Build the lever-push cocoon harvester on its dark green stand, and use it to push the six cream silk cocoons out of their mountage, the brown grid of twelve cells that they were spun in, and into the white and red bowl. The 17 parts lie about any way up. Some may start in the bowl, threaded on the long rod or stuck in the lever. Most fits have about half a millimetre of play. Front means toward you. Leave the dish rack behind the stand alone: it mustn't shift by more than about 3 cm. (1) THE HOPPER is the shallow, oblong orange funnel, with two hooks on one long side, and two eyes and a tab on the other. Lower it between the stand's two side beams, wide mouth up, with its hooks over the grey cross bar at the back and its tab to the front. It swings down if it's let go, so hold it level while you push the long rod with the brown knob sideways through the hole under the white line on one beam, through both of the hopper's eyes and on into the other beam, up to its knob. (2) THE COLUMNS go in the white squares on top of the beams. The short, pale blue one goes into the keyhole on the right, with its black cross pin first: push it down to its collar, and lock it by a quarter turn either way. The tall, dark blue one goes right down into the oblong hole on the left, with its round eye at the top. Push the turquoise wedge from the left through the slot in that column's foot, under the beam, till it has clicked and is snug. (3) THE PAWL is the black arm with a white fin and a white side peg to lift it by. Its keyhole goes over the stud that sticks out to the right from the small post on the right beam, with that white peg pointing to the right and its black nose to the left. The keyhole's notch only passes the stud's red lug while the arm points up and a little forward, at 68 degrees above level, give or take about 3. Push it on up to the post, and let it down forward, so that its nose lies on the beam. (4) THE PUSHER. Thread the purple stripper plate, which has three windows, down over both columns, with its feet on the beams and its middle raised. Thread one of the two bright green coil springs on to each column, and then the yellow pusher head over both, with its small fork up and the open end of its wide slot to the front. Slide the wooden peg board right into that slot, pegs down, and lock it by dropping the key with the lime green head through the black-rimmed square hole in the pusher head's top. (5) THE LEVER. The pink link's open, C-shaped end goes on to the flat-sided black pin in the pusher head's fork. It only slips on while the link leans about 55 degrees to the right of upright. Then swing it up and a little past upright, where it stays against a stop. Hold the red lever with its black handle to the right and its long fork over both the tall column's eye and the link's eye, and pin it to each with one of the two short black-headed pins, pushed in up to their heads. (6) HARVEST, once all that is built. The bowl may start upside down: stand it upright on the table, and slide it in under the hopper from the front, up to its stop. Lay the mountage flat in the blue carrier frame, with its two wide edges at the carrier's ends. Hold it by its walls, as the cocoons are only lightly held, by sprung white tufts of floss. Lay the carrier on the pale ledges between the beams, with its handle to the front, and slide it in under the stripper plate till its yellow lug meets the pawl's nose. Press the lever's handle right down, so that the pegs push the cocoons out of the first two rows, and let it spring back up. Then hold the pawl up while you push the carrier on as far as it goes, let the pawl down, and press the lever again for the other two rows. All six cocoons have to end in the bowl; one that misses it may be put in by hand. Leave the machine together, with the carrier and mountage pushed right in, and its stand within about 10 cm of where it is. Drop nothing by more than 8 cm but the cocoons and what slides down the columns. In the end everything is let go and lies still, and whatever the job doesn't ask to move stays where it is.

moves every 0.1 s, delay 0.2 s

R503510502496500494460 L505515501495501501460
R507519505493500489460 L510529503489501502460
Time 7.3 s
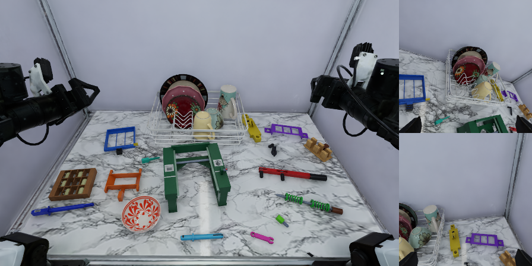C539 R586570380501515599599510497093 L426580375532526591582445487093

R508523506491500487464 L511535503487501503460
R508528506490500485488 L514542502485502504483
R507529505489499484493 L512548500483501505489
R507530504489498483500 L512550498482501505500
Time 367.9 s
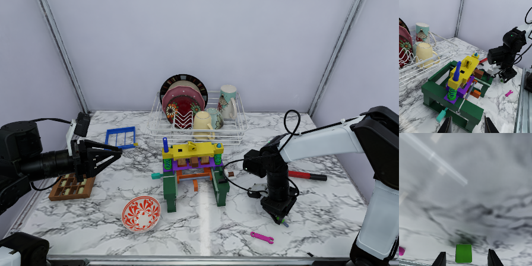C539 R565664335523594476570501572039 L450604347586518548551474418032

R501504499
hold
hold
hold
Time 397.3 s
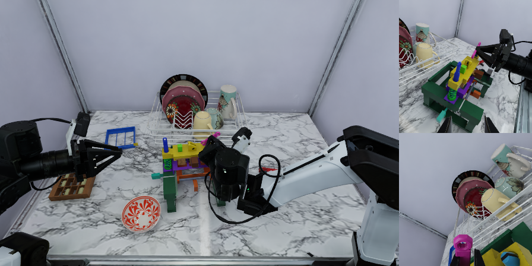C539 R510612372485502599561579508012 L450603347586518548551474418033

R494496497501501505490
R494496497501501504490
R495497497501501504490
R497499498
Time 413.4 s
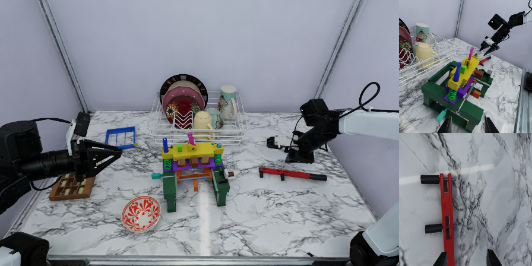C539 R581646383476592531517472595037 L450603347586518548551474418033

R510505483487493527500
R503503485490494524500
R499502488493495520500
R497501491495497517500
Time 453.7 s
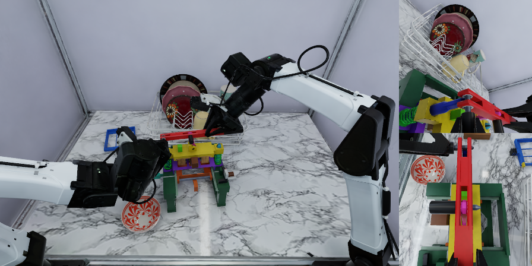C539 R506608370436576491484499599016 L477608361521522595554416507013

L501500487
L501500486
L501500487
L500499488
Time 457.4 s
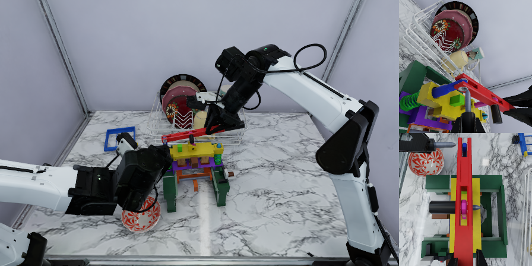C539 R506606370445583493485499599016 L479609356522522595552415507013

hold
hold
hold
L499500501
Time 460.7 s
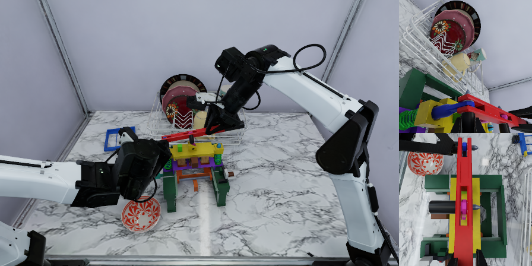C539 R506606371445583493485499599016 L477610363523523595553415507013

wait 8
R500500499500500500514 L501499500500500500540
R500500499500500500514 L501499500500500500540
R500500499500500500513 L500498501500500500536
R499497501 L500497500500500499505
R498496502 L500495500
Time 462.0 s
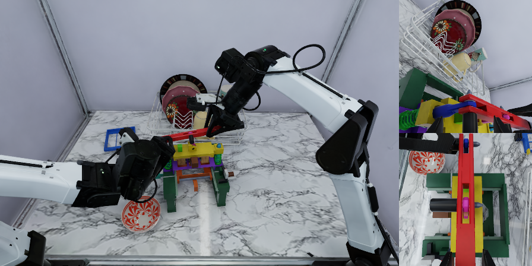C539 R507607370446584491485501599028 L478611363523523595554416508053

R498496502 L501495500
R498496502 L500495500
R498496502 L500496500
R498496502 L500497500
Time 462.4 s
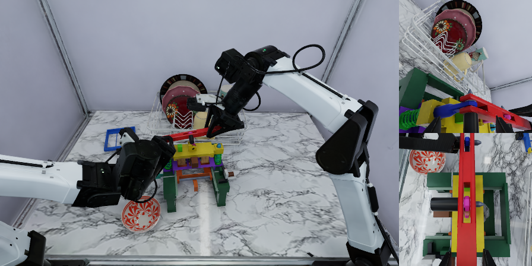C539 R507607370446584491485501599029 L478611363523523595554416508054

R498496502 L500497500
R502488504 L497495485
R506481505 L494492471
R507482505 L493493472
R509487495501498498500 L486490486499498508500
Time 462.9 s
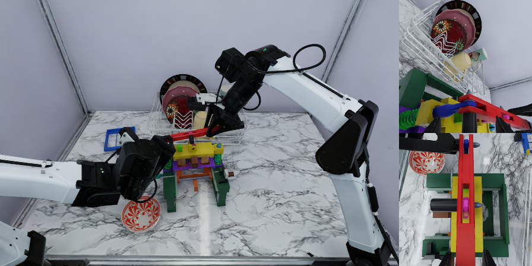C539 R507605370445583493485498599029 L478610362523523594553416507054

R510492485501495495500 L477492505497495517500
R508488476507490494500 L472493521494495525500
R506482471513487495500 L468492530493496529500
R504488465516483493500 L464501533491499532500
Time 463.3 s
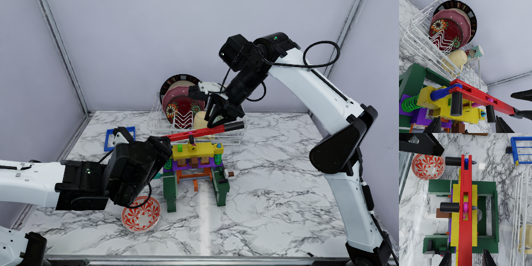C539 R507597369442582496482493598029 L476604357523524594556417508054

R505486464519482493500 L464511530488502534500
R503486470522482494500 L463520525485505534500
R500492477523482495500 L463523521483506533500
R500499488518487495500 L474522513486506525500
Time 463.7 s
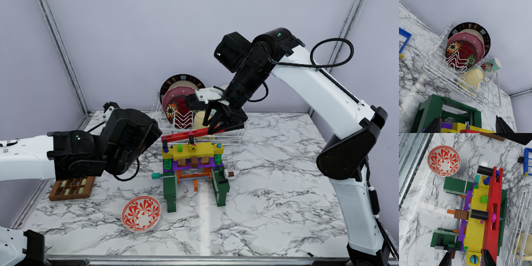C539 R506594358447585495465483592029 L465600368510534594572433517054

R497507493516487494500 L474526510485507523500
R495510496517487494500 L473529509484507522500
R496510495515489494500 L473526510485506519500
R494513492515487494500 L471527509485506518500
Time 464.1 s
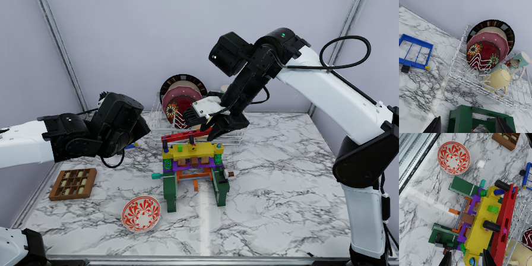C539 R505594351451587500450472582029 L454603374502546589585453522054

R492511493516487495500 L471530507483507518500
R493511495515488495500 L472531506483507517500
R491514495515488494500 L470534504482506516500
R490517496514487494500 L470536501482507514500
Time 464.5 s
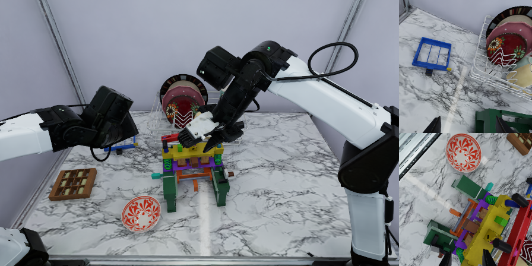C539 R502601346458591502435469569029 L442609377494559581592472527054

R490520497514487493500 L469536500482507513500
R489523496513487493500 L467540497480508511500
R487526497513487493500 L467545493479508511500
R486530497513487492500 L466551490477509510500
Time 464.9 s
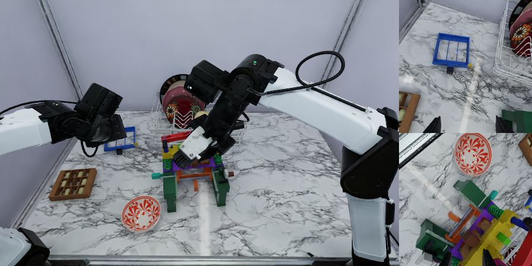C539 R499606343462592505426466558029 L433614379490567574595484528054

R490525501511491493500 L477545488481508508500
R488528501511491492500 L477545486480508506500
R487532501510491491500 L477544483480509504500
R484538498511489490500 L470549482478508504500
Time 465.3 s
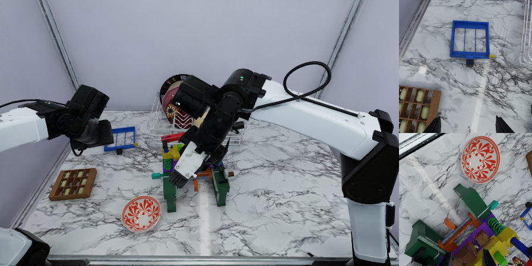C539 R495611339464593508418464545029 L423622378487576564596495526054

R488534499509491491500 L475544483481507504500
R488535498510491491500 L479544479481508502500
R487533499511490491500 L479543476480509499500
R483537498512489491500 L472547473478508498500
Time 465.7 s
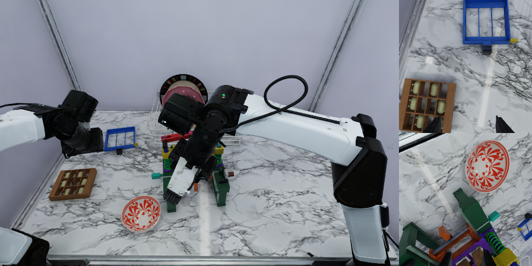C539 R490618337468594511412466533029 L414630376486584553597501524054

R487533499510491491500 L479540476482507498500
R485534498510490491500 L485538474482508496500
R485532499511490492500 L490535473483509495500
R483531498511489493500 L488534473484507494500
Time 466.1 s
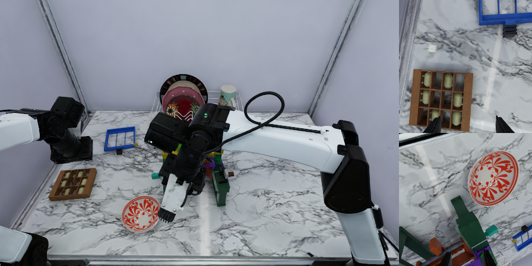C539 R485626334472595514407470521029 L405638372487590542598504521054

R484525499511491494500 L490532475485506494500
R486519500510492495500 L497526479488506495500
R488513503510494497500 L503520484491505496500
R489511504509495497500 L505518486492504497500
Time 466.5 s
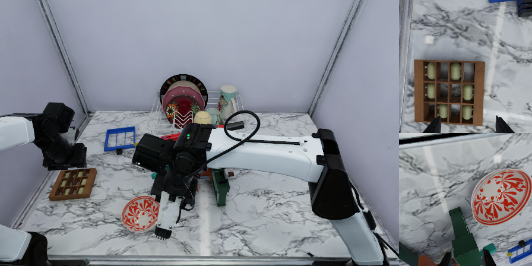C539 R481635330476596517404475509029 L400643368492594534598503517054

R491511504508496497500 L504517487493503497500
R492511504507496497500 L504517487493502497500
R493511504507497497500 L504517487493502497500
R494510504507497497500 L503515488494501498500
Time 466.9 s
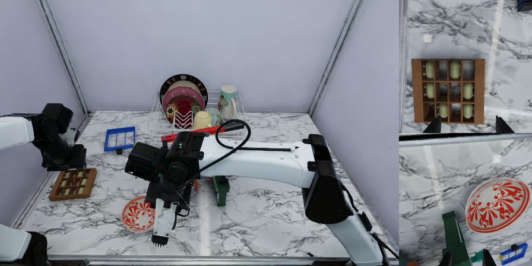C539 R478638329476595520403475502029 L400644367493594532599502515054

R493510504507497497500 L501509493496501498500
R494509504506498497500 L500503497
R496507505506499497500
R499505506505500498500
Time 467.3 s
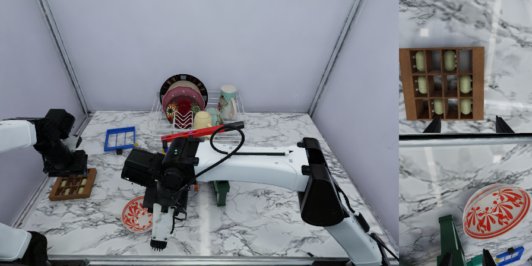C539 R476640328477595521403476498029 L401648364496596527599501513054

R501504506505500498500
R501504506504500498500
R502504506504501497500
R502504505504501497500
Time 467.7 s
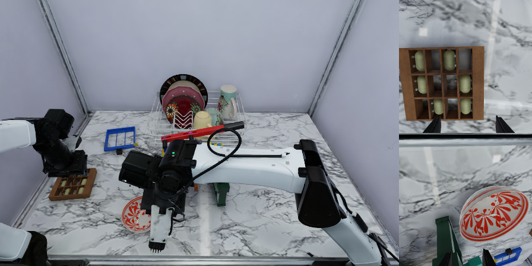C539 R475641328476595522403476497029 L401648364497596527599500513054

R502504503503501498500
R502503501
R502501500
R502501500
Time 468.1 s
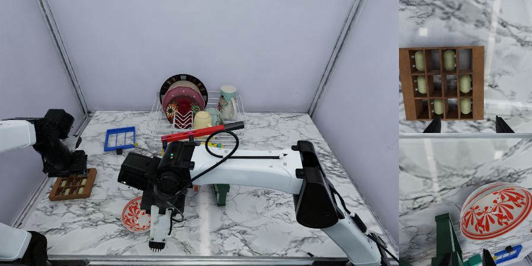C539 R475641330477594525403478497029 L401648364497596527599500513054

R502501500
R502501499
R502501499
R502501499
R502501499
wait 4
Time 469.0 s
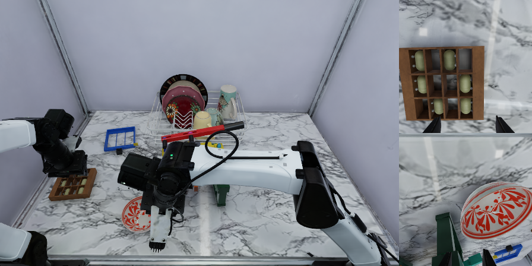C539 R475642330478594526402478496029 L401648364497596527599500513054

hold
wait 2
R497510507
R494521513499501500500
R493522514
